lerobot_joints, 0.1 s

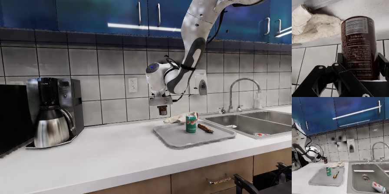R joints 21 26 -6 -109 -77 149 100, 717 128 152, 64 -37 -67, 41 90 -11, 58. Camera -58 426 282, 97 -23 -7, -23 -97 -4
{"j1.pos": 21.0, "j2.pos": 26.1, "j3.pos": -6.0, "j4.pos": -109.5, "j5.pos": -76.6, "j6.pos": 149.1, "j7.pos": 100.1, "grip.pos": 66}

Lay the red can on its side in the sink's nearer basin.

{"j1.pos": 15.4, "j2.pos": 21.1, "j3.pos": -5.7, "j4.pos": -115.3, "j5.pos": -71.5, "j6.pos": 155.5, "j7.pos": 86.7, "grip.pos": 20}
